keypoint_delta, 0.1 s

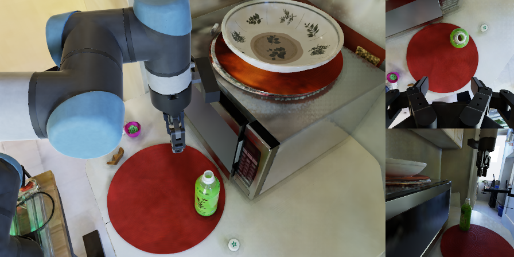R -39 492 367, 0 100 0, 20 0 -98, 67. Camera 850, 0 79 61, 100 0 0

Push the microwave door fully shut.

R568510521485500480512500518
